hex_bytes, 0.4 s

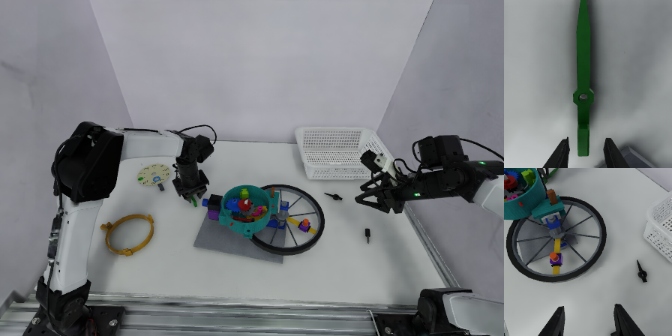R 300 456 425, -60 67 44, 58 -1 81, 44. L -184 629 556, -3 100 9, 85 -2 52, 25. Camera 666, 2 66 75, 100 -2 0

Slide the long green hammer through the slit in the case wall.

8008008008008008008D48067FD868800800800BF5
